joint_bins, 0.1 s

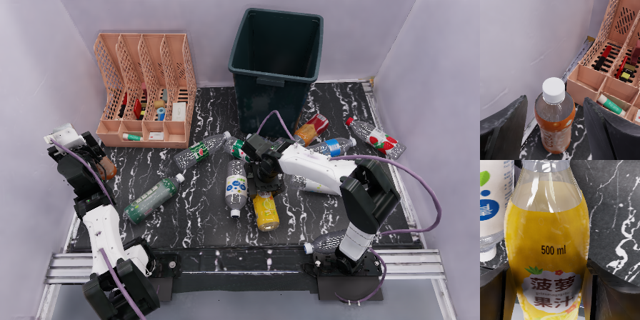R joints 46 99 69 -50 -1 36, 210 -53 79, 13 15 -98, 19 -98 -12, 53. L joints 30 49 30 18 0 0, 288 479 263, 85 52 -1, 52 -85 0, 55. Camera -179 4 954, 51 1 -86, 0 -100 -2

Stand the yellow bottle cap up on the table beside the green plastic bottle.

128 128 128 128 128 128 36 128 128 128 128 128 128 161
